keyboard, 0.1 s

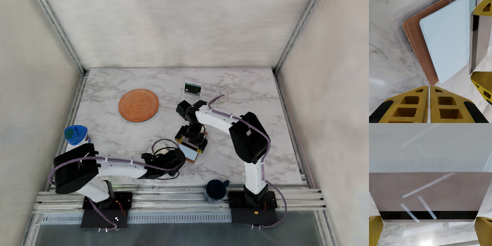R 29 908 406, -15 97 -21, 89 3 -46, 85. L -5 911 339, 44 77 47, 56 -64 52, 0. Camera 954, 1 86 51, 100 -1 0

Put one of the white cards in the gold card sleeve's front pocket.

R> r1 x2
